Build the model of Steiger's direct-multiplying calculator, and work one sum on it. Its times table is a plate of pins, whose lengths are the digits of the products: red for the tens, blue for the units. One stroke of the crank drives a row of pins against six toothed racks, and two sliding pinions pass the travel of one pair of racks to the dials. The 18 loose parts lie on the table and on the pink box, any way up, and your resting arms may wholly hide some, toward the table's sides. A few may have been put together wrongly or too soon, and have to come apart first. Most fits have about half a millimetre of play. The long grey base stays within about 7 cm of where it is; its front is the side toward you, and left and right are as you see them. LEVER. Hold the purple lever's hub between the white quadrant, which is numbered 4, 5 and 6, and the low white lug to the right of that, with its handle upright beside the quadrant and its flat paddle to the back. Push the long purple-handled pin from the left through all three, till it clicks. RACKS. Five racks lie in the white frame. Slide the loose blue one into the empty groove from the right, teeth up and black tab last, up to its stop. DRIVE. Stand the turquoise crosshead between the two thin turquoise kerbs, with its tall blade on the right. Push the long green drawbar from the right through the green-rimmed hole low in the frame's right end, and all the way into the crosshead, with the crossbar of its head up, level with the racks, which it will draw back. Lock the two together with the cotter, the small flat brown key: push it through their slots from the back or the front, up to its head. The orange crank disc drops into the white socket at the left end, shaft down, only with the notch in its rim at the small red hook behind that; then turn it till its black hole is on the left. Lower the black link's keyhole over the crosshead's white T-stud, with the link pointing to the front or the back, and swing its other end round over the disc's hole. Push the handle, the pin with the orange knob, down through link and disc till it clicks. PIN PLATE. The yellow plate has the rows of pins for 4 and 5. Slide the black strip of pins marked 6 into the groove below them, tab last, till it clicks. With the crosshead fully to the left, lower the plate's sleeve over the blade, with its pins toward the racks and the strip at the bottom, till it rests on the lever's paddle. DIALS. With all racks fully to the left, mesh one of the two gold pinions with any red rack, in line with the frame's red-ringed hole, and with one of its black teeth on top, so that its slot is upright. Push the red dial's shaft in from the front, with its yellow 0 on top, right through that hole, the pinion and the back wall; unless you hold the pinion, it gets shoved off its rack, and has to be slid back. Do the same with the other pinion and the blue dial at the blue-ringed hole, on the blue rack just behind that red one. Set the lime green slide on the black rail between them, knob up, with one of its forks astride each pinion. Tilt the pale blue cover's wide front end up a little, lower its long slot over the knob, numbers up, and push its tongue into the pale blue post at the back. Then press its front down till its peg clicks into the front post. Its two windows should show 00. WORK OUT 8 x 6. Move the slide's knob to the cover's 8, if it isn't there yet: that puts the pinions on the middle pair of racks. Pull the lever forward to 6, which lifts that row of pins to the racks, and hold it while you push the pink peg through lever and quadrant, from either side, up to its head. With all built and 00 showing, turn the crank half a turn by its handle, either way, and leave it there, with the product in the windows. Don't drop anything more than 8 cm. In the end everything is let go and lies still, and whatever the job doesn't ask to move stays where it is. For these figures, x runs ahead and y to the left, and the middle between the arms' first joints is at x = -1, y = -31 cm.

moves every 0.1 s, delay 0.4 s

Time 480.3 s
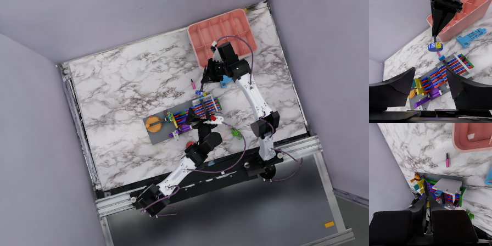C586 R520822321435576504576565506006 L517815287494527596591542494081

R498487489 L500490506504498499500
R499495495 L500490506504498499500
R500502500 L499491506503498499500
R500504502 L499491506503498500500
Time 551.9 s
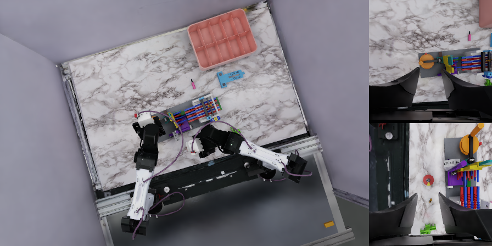C586 R515833245434571476466500594050 L462817271484569571595491530057

R477508498500500503500
R479506499501501504500
R484504499501501503500
R487502500502500503500
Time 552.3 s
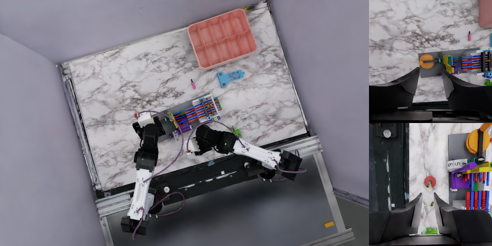C586 R512839243437573473465505594030 L462817271484569571595491530057

R491500501
R493499502
R494499503
R494498503
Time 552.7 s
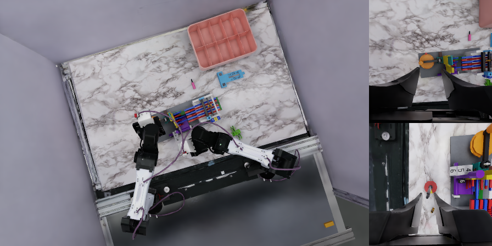C586 R508842241437572471465506593030 L462817271484569571595491530057

R495498502
R496498502
R497498501
R498498501
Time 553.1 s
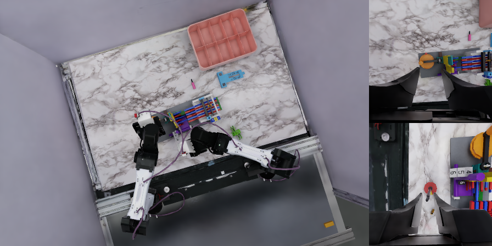C586 R507842241436572472464505593030 L462817271484569571595491530057

R499498501
R499498501
hold
hold
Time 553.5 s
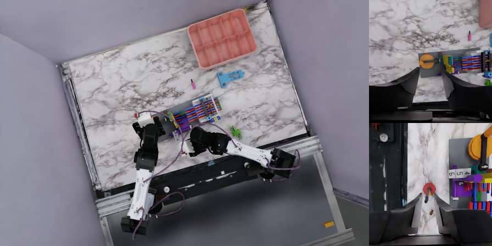C586 R507843242436572473464504593030 L462817271484569571595491530057

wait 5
R499499500500500500470
R500499500500500500470
R500500500499500500482
R501501500499500499495
R501500499499500499495
R501500499499500500495
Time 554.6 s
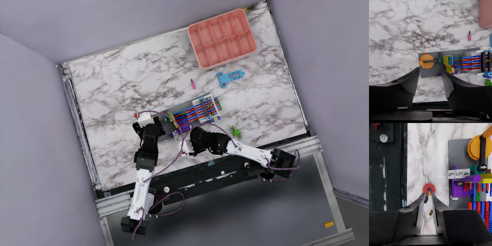C586 R506842242435571473464503593013 L462817271484569571595491530057

R502495499
R502489499
R502479499
R501470499
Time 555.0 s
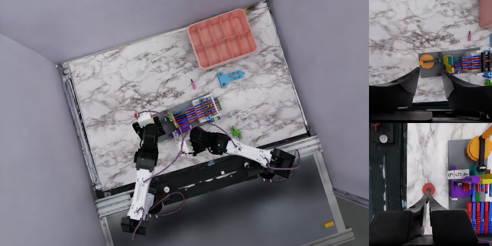C586 R506842242435571473465503593006 L462817271484569571595491530057

R502470499
R504473498
R507482497
R507488497
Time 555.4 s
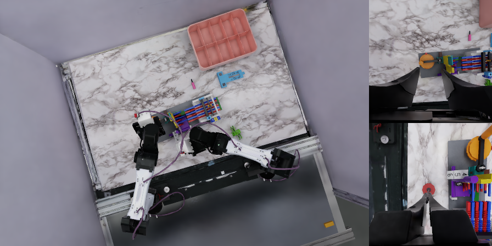C586 R505839242436572473465504593006 L462817271484569571595492530057

R505491497
R504491498
R503490498
R502490499
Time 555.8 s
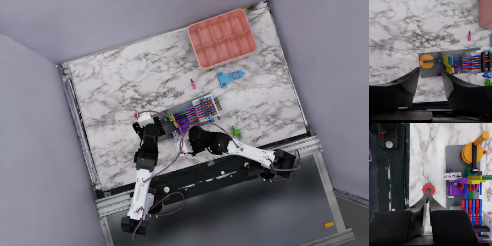C586 R505835242436572473464504593006 L462817271484569571595491530057

R501491499
R501494499
R500497499
hold
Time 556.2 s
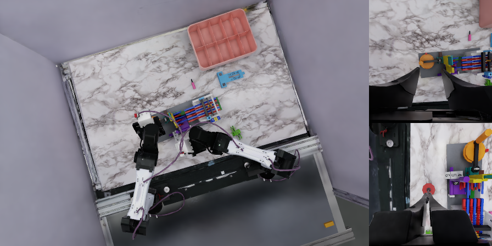C586 R506834242437572472465505593006 L462817271484569571595492530057

hold
hold
hold
R500495500497502499495
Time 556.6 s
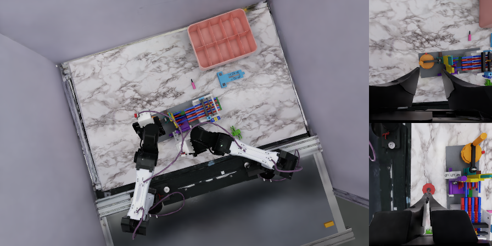C586 R506832242435571473465504594006 L462817271484569571595492530057

R500489501494505498495
R496474504489508498495
R492463505486511499495
R484450513478517502495
R478445519472521504495
R475456529465524505495
R472467537460526507495
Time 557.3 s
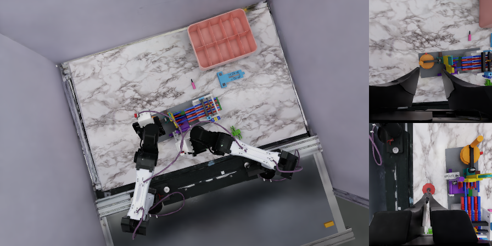C586 R505826242434569472468508595006 L462817271484569571595492530057

R475482542457524508495
R475488548456523510495
R481490551458520511495
R487493551460517512495
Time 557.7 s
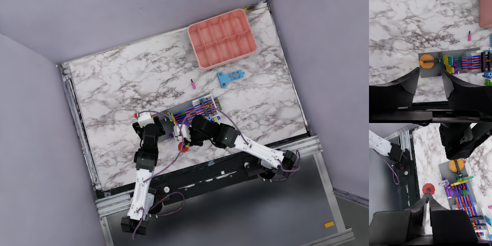C586 R498806250422556473487528595006 L462817271484569571595492530057

R496499548462513511495
R503505545463511509495
R508510542467508508495 L500499501501500500500
R511513540470507507495 L499498502501501501500
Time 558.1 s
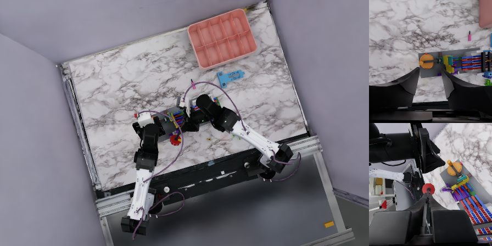C586 R493800268410536477508567574006 L462817271484569571595492530057

R513518535475505506495 L503496503504505504500
R513522531478503505495 L507494505506508507500
R512526524482502503495 L515491506511515513510
R511527519485502502495 L521487508514521517510
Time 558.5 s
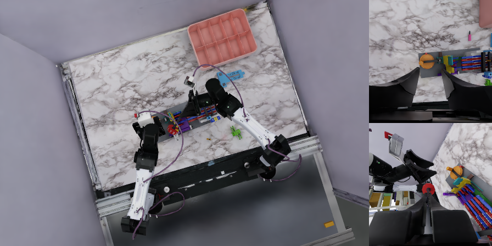C586 R495800281405523479510586550006 L462817271484569571595492530057

R509527513489501500495 L531484505519528523522
R507526510492501500495 L535479505522531526515
R503522506495501499495 L537479500525531527511
R502521503496501499495 L537477498526530527500
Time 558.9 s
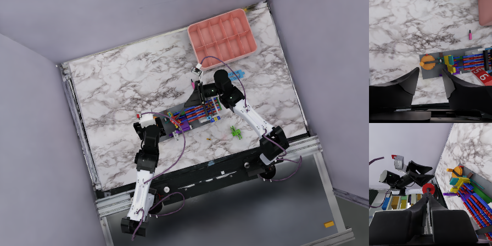C586 R499803292403514481508595530006 L463816271485566574597497523063

R501520502497501499495 L533477496526526525500
R501520502 L531477494525523523500
R500520502 L527478493524520520500
R500520502 L525480491523517518500
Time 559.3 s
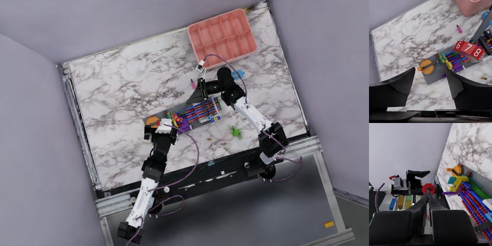C586 R501805295403512481508597523006 L474815269497551586598518493081

R500518502498501498495 L522482491521515515500
R500512502 L521483491519513512500
R500504501 L518486499515510508500
L516490505512508505500
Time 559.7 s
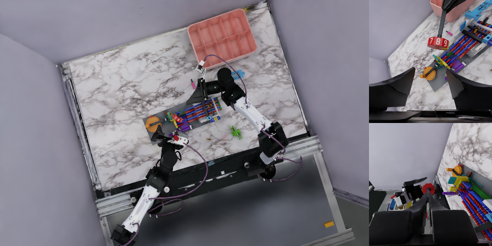C586 R501807295402512481507597522006 L484812264512533594585545474081

L511496511507504502500
L508502512504502501500
L506504509
L505501505
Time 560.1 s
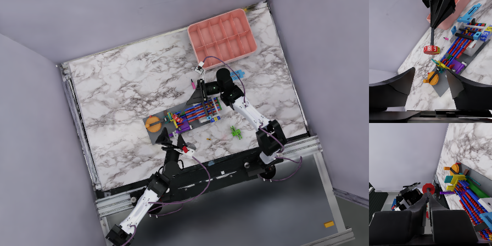C586 R501810295403513481509598520006 L488810262520522596576558471081

L504499503502502499500
L504499503
L504500503
L504500503
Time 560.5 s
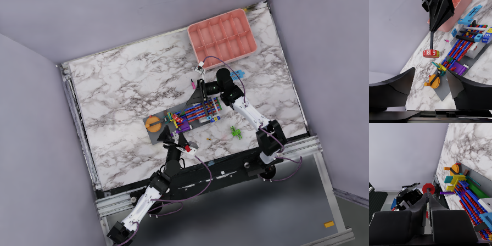C586 R501810295403513481509597520006 L490810264520521596575560472081

L503500502
L503502501
L502501501
hold
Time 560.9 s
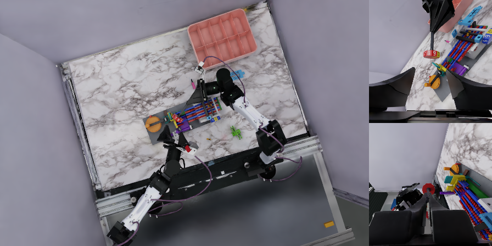C586 R501811295403513481509597521006 L490810264520519596575560472081

hold
hold
hold
hold
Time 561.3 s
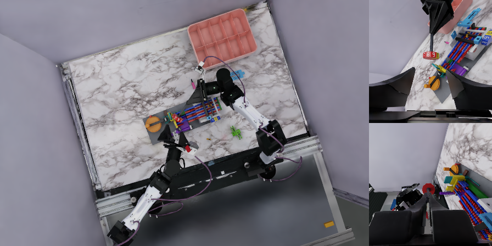C586 R501811295403513482509597521006 L491810265521519596575559472081

L502499504500502500500
L503499507501503500500
L505500514501504500500
L507500519501505500500
L507499522501505500500
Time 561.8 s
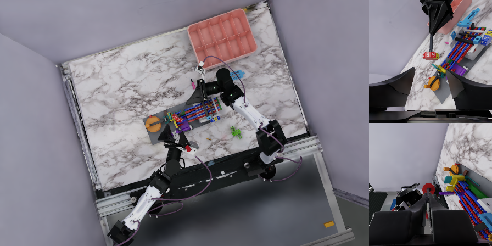C586 R501811295403513482509597521006 L491810265522519596575559471081

L507495523502504499500
L508489521504503498500
L510482521505502497500
L509480517505501497500
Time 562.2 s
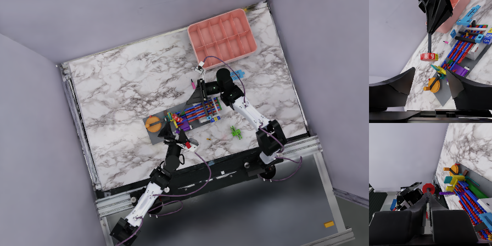C586 R501811295403513482509597521006 L490814269523522595573560468081

L507480515505500497500
L505481510505500498500
L504482508504500498500
L504481506504500498500
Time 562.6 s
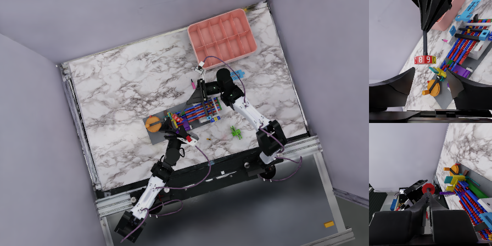C586 R501810295403513482509597521006 L491818274525525594572560465081

L504481506504500497500
L503482506504500498500
L503482505504500498500
L503484505504500498500
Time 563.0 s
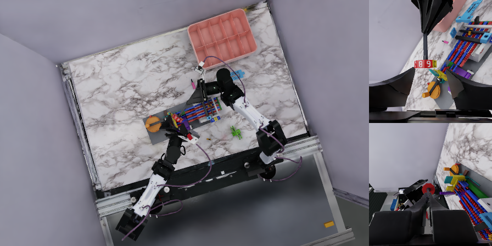C586 R501810295403513482509597521006 L492818275525524594572561466081

L502490503
L501497501
hold
hold
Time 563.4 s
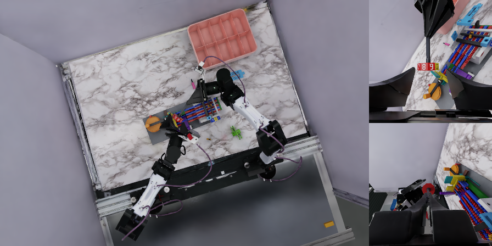C586 R501810295403513482509597521006 L492815276525522594572561467081

hold
L500501500499500500460
L500501500499500500460
L500501499499500500460
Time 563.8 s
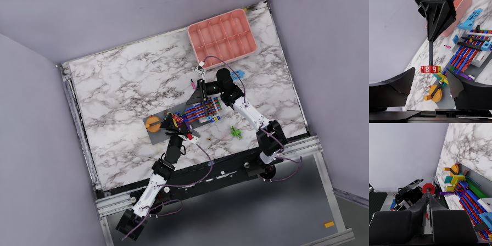C586 R501810295403513482509597521006 L493813277525520595573560468081

L499501500500500500460
L499501500500500500460
L499500500500500500460
hold
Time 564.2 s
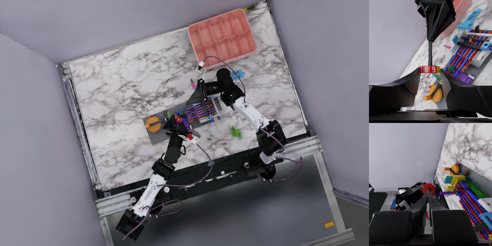C586 R501810295403513482509597521006 L493813277525520595573560468050

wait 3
R500500500500500500514
R500501500500500500514
R500501500500500500513
hold
R505500501
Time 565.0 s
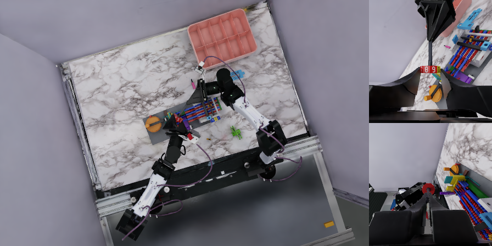C586 R501810295403513482509597521006 L493813277526520595573560468050

R510499502
R516498503
R520496502
R519495500
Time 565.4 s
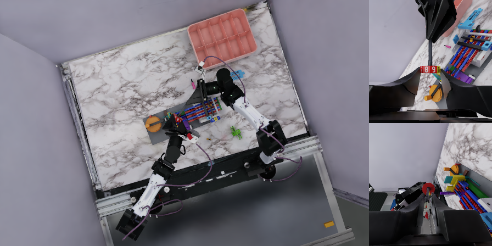C586 R501810295403513482509597521019 L492813277525520595573560468050

R516496498
R512498497499497500500
R511499497499497500500
R510500496499497500500
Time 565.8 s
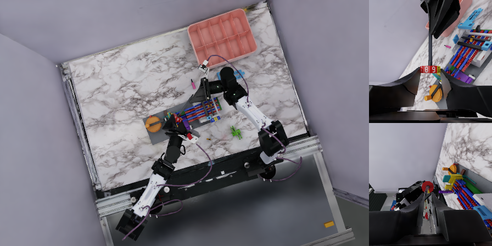C586 R506810297402513484510597521019 L492813277525520595573560468050

R511499497
R511498497
R508498497
R505499496
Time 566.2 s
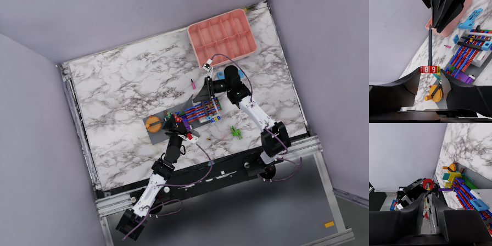C586 R509809297402513484510597521019 L492813277525520595573560468050

R502499495
R501499496
R501499496
R501499497
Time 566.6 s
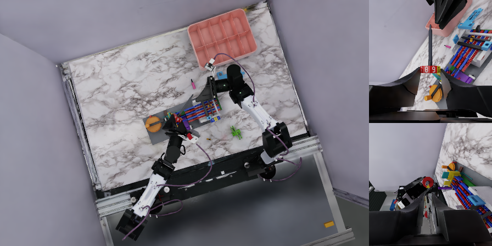C586 R512809298402513484510597522019 L492813277525520595573560468050

R501499498
hold
hold
hold
